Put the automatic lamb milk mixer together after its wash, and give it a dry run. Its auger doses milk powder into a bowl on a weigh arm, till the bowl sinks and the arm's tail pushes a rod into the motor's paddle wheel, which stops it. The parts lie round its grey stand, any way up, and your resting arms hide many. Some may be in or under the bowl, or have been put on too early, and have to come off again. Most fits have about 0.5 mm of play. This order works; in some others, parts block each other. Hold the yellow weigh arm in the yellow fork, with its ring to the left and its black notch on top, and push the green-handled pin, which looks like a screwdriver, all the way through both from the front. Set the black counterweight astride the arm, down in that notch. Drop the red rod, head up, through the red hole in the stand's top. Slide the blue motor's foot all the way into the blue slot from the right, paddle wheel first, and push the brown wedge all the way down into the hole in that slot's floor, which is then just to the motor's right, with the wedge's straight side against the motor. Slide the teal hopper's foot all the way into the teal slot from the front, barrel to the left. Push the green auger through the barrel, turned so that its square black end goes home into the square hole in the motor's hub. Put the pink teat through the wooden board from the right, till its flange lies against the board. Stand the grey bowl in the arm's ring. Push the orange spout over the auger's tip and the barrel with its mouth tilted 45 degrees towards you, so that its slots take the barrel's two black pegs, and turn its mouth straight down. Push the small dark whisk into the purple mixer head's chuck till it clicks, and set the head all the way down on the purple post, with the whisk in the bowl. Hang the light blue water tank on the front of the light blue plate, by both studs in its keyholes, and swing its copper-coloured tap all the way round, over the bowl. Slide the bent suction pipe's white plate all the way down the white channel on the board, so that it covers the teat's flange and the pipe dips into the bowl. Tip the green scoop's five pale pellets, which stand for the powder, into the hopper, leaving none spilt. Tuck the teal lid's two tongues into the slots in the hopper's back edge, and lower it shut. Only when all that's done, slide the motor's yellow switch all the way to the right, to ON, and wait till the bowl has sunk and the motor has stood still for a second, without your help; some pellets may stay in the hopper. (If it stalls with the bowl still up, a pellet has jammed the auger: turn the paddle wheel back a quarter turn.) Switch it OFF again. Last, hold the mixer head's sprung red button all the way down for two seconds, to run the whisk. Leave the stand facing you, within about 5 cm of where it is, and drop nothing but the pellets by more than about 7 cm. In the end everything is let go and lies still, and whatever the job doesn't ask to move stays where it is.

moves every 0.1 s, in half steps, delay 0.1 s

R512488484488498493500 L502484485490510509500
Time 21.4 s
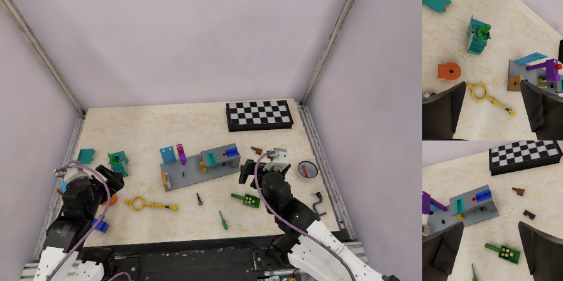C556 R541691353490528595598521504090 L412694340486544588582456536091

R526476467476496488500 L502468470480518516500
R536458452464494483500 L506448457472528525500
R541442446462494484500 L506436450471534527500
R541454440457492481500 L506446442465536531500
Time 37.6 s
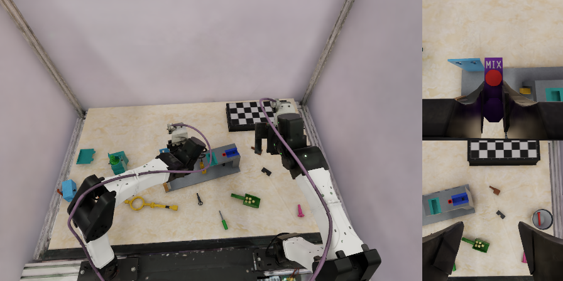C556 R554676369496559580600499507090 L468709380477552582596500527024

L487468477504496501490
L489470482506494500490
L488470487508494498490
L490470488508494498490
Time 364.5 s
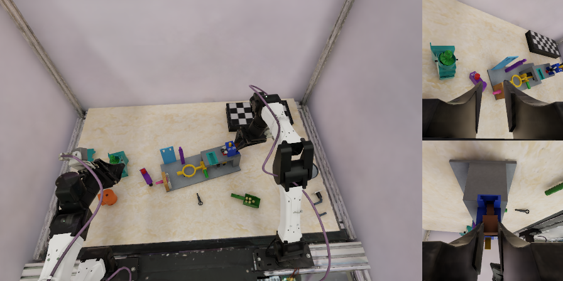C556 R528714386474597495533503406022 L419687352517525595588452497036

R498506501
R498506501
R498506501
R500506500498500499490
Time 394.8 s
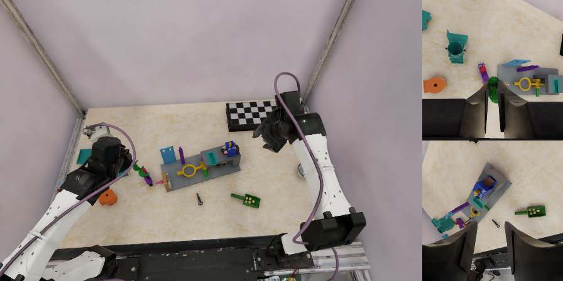C556 R544676368489582556574544450046 L429682358488555582590471533016

R512500519538482481500 L566582456473490471490
R512504519538482481500 L562588455471490473490
R513506521540482480500 L559596452470488475490
R513508521540482480500 L559600452469490478490
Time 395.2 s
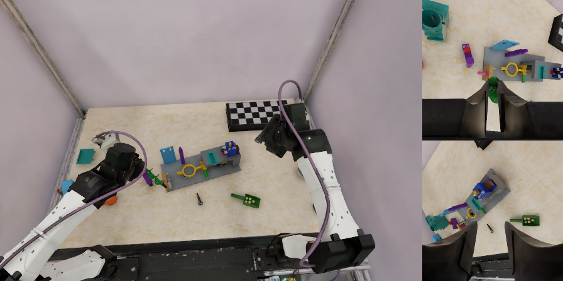C556 R546675365488574566581546463046 L440687353497562578584459536016

R514512521542482479500 L561602451469492478490
R514512521546480480500 L559600452470492475490
R511512524541484482500 L545586460473492481490
R511514522543480483500 L547584461475492480490
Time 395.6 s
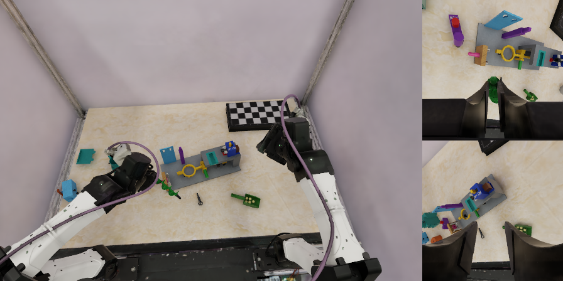C556 R548679362487565575587544478046 L450697346503570572579454541016

R513516521549478482500 L552582464477492478490
R515536514552474478500 L559590460474494476490
R512540507554472478500 L561592459474494474490
R509540510558470479500 L556586465476494474490
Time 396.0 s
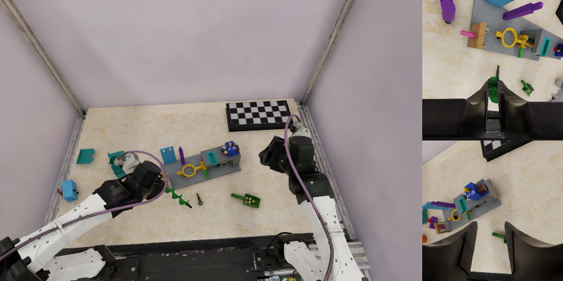C556 R551686359484552584592540493046 L458705341510575565573450546016

R507540510558468479500 L553580468478494475490
R501522518547476482500 L548574471479494477490
R495498526534482488500 L546572472479496477490
R491474532527488492500 L540570472481496478490
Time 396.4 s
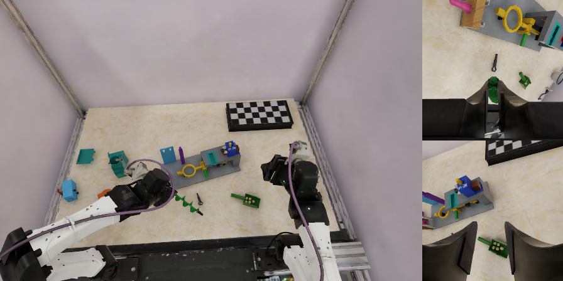C556 R554694356478537590594533510046 L466713337518578560566445551016

R493484531517492495500 L536568473482496480490
R495494524511494495500 L533566471482498480490
R499500523509496495500 L533564476480498481490
R499502519508498498500 L526564476480498481490
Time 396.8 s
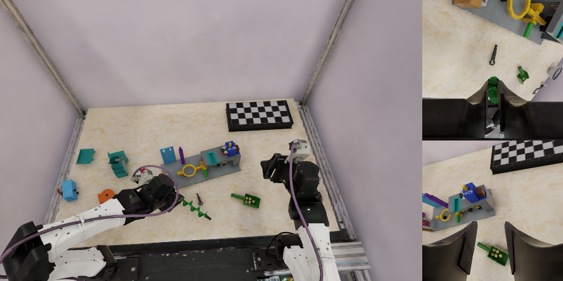C556 R553691358475531592594530515046 L472719335526579555560442555016

R500498515508498498500 L524562476480498483490
R498490509508500500500 L520558475483498484490
R500486506506500500500 L517554478483498484490
R501492502 L513550480483498486490
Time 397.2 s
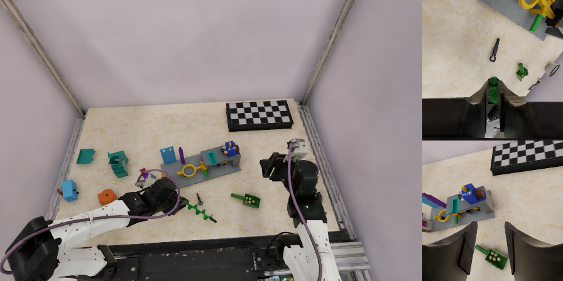C556 R553692360474529592594528517046 L475724333532580551554440559016

L509548481484498488490
L505548482484498488490
L501548483485498490490
L499550484485498490490
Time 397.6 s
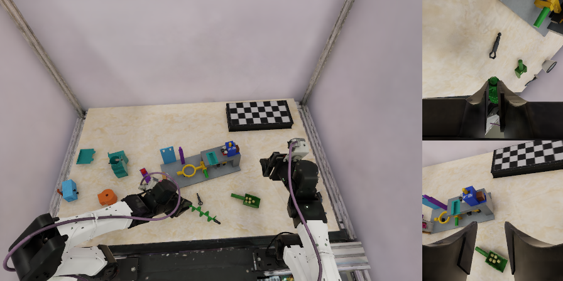C556 R553691360474528592594528517046 L478727332538579548550439561016

L499548484485500490490
L497546484485500490490
L494546487485498490490
L491544490485498490490
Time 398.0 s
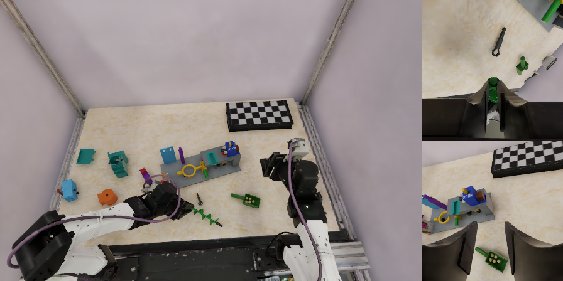C556 R553691360474528592594528517046 L480730330543578545547438563016

L488544489485498490490
L488540489486498494490
L488534489488498495490
L488530489489498499490
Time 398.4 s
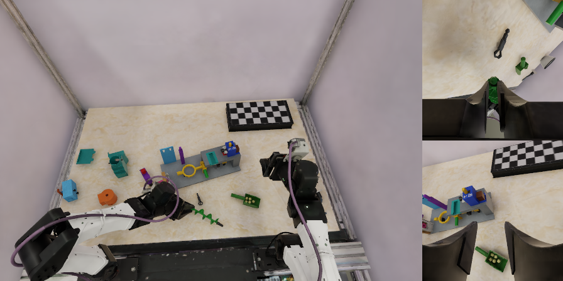C556 R553691360474528592594528517046 L481732331546577543544438565016

L486530487490498501490
L482532489490496503490
L482534489488498503490
L482530489490498503490
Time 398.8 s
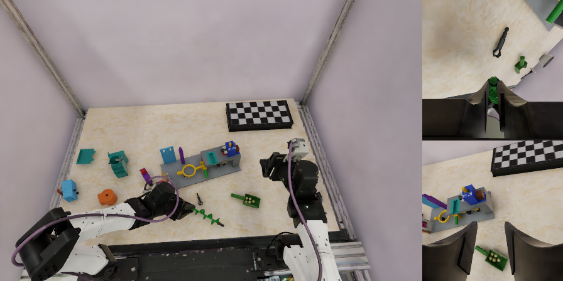C556 R553692360474529592594528517046 L481733330547577543543438565015

L490520493492498502490
L496506495
hold
hold
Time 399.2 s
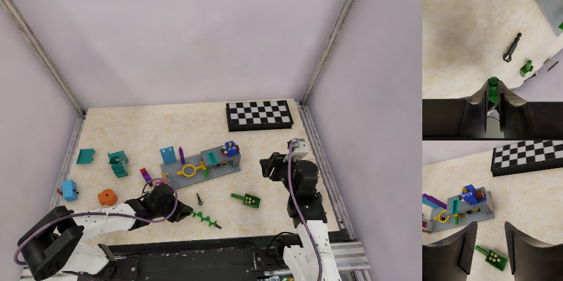C556 R553692360474529592594528517046 L479736329546579540543441568015

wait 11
L502504499
L502510499
L502514499502500501490
L502520499
L498524501501496502490
L498524499
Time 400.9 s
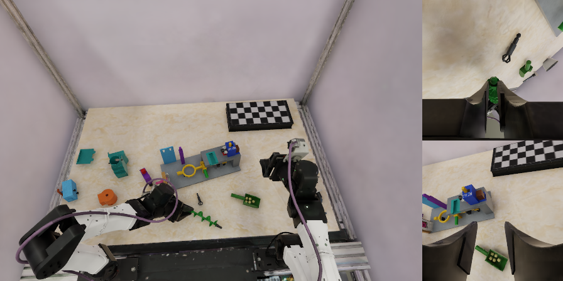C556 R553692360474529592594529517046 L479737329546579540542440568015

L498524499
L498522499
L497522497
L497524497
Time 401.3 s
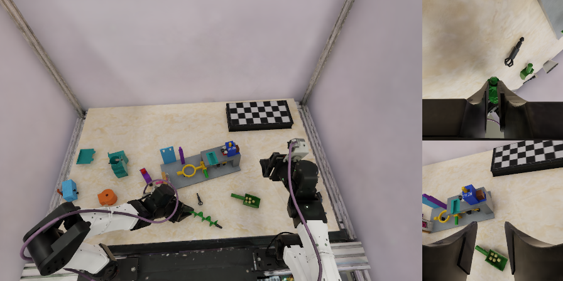C556 R553692360474529592594529517046 L479739330546579540541441569015

L497522497
L497522497
L497518497
L497514497
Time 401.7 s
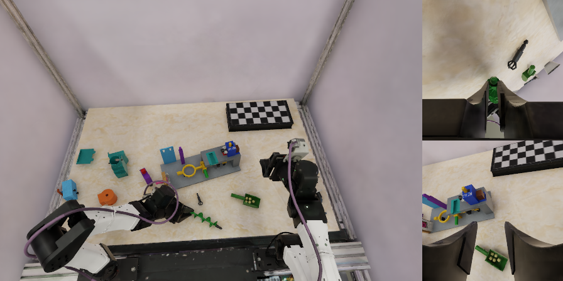C556 R553692360474529592594529517046 L479741330546579540541441569015

L497510497
L497510497
L497510497
L496512495
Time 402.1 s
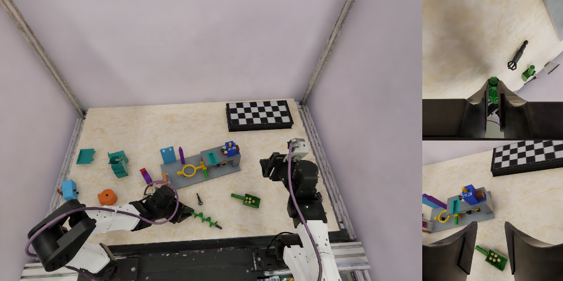C556 R553692360474529592594529517046 L479741330546579541541440569015

L496510495
L497508497
L496506499
L496506499
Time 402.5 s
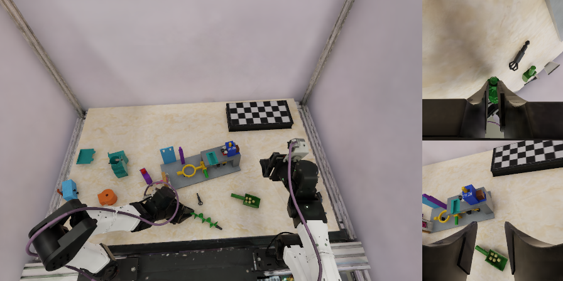C556 R553692360474529592594529517046 L479742329546579541541440569015

L496504499
L495504497
L495504497
L495504497
L495504497
L495504497
L495504497
L495504497
L495504497
L496504499
L495504497
L497504497
L497504497
L497504497
L498504499
L498502499
L500500500500500500490
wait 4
L500500500500500500517
L499498502500500500517
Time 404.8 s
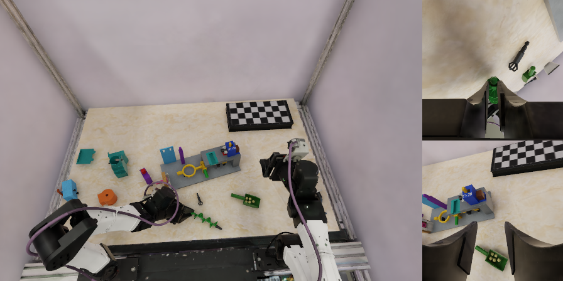C556 R553692360474529592594529517046 L479742330545579542541440569015

L501498502500500500516
L510490505503500495500
L510482505504502493500
L507476502504502493500
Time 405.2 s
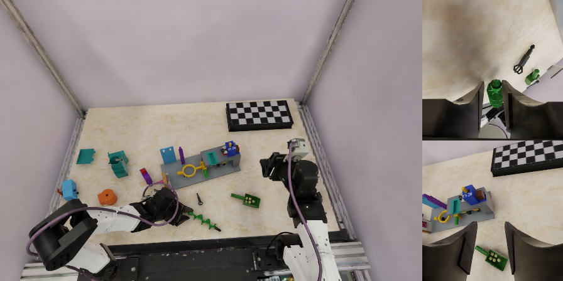C556 R553692360474529592594529517046 L478743329543581541542442570031

L501470498504502493500
L498462494504502493500
L495448491504502493500
L495438491505502490500
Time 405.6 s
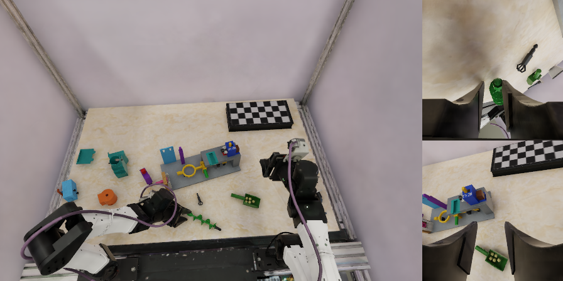C556 R553692360474529592594529517046 L475743327541582540543444571031

L501446496505502490500
L506462500505502490500
L511480503502502493500
L514484504502502491500
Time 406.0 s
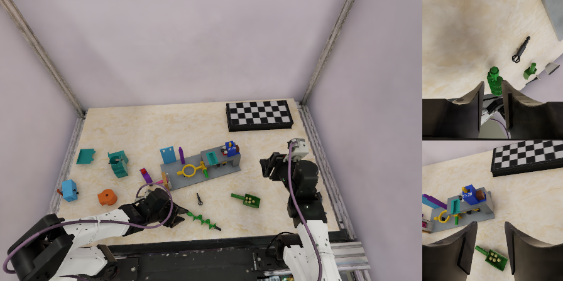C556 R553692360474529592594529517046 L473737325541581541542443570031

L517480508504502491500
L519478509505502488500
L519476509505502488500
L519478509505502488500
L517478509505502490500
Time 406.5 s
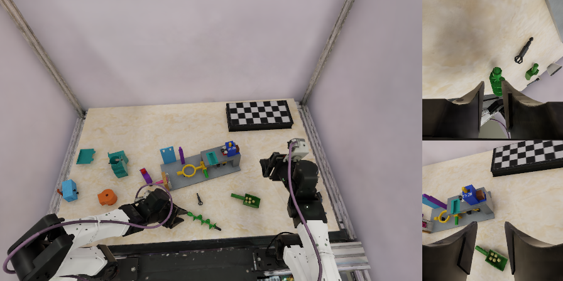C556 R553692360474529592594529517046 L473738325541581541543443570031

L515480508504502491500
L510486507503502495500
L508488506
L504492507
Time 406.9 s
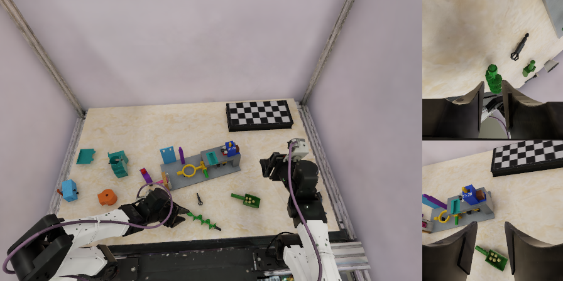C556 R553692360474529592594529517046 L475736325544580541541441569031

L504492507
L504492505
L503494503
hold
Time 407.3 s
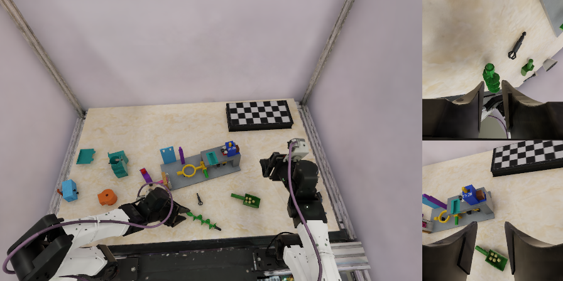C556 R553692360474529592594529517046 L475735326545579542541440569031

hold
L498504499
L498502499
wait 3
L497504497
L498502499
L481488512500500500540
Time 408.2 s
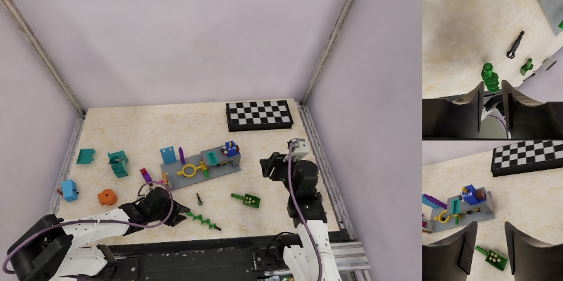C556 R553692360474529592594529517046 L476735326545579542541440568031

L462474526501500502540
L443460542502502508540
L436454546504504513521
L444468531501508516516
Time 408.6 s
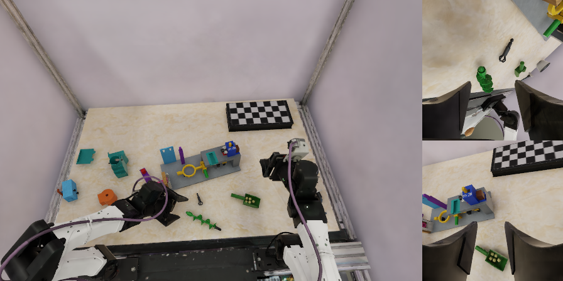C556 R553692360474529592594529517046 L470730332544578545540438568079

L442478521496512522506
L435484519495514526500
L429480527496514528500
L426480532494516531500
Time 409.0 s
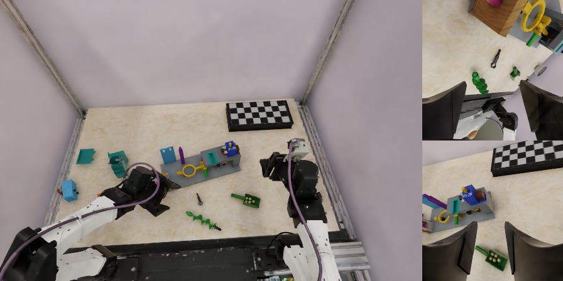C556 R553692360474529592594529517046 L462722340539580546546440565089

L425484530493518533500
L425492528490518536500
L422494527487520535500
L422496527485520536500
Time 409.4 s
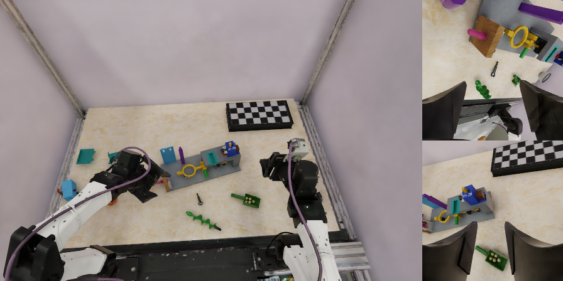C556 R553692360474529592594529517046 L452715348530583546557445562089

L419496530485520536500
L419498530483522536500
L419498530482522537500
L415500531479522535500
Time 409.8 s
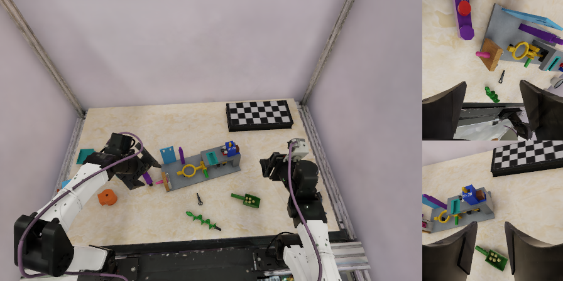C556 R553692360474529592594529517046 L441710356522588542569456558089

L413502532477522536500
L411506530475522535500
L412508528474524533500
L412512528471524529500
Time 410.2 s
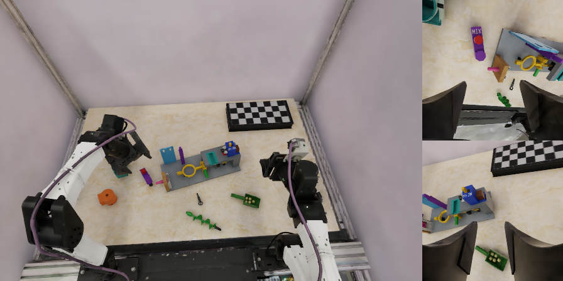C556 R553692360474529592594529517046 L430706366512593536579469553089

L412516526469526528500
L412518528467526524500
L412526526465526523500
L413534523464526519500
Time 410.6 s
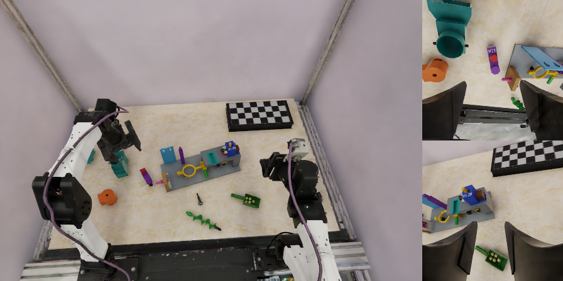C556 R553692360474529592594529517046 L418705375505596527587482545089

L416538518463526517500
L423552514466524512500
L428564511467520510500
L440562503471516507500
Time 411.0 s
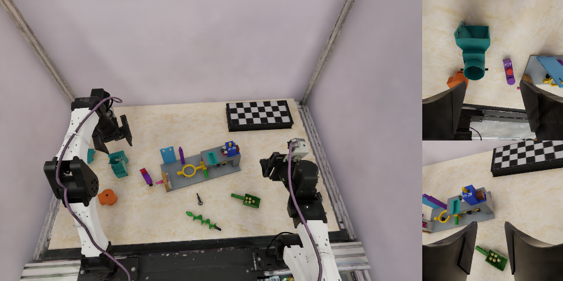C556 R553692360474529592594529517046 L407708384501598517593492536089

L454566499476510505500
L467564493482506503500
L474560491486502502500
L479558494488500503500
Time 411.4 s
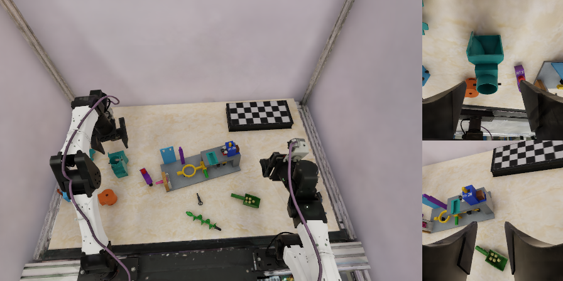C556 R553692360474529592594529517046 L401715386501599511595496531089

L482562495490500503500
L484562496490498503500
L486560496490498501500
L486554496492498500500
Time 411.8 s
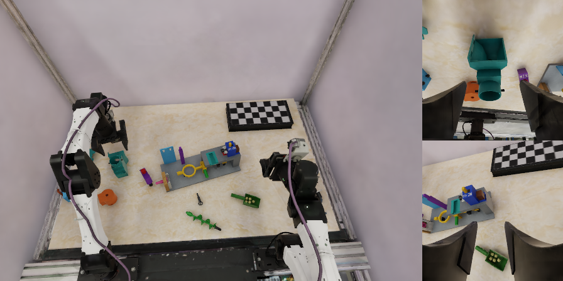C556 R553692360474529592594529517046 L400719387500599510595497530089

L486554494490498501500
L489558491490498501500
L490554493490496501500
L491550490490496501500
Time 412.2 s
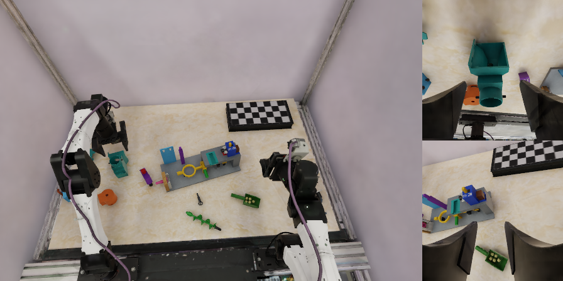C556 R553692360474529592594529517046 L399721387500599510595497530089

L491540490490496501500
L490538488490496501500
L492538486490496501500
L492536486490496501500
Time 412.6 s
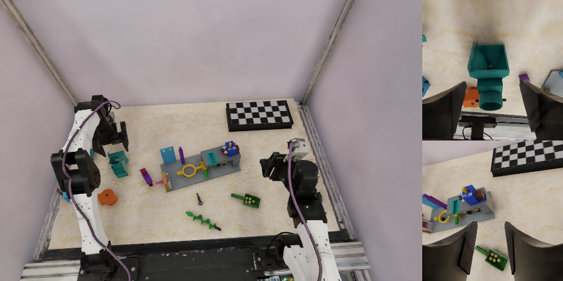C556 R553692360474529592594529517046 L399722388500599511595497530089

L492536486490496501500
L492528488490496501500
L494520493494498502500
L497512497
